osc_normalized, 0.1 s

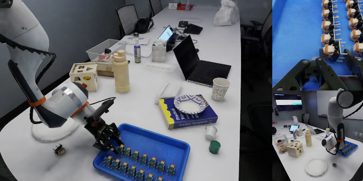R 430 -115 28, -7 -78 -62, -100 3 9, 40. Camera 20 -385 641, 76 34 -56, 38 -92 -4

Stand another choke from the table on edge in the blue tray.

[0.005, 0.000, -0.006, 0.011, -0.001, 0.000, 0.88]
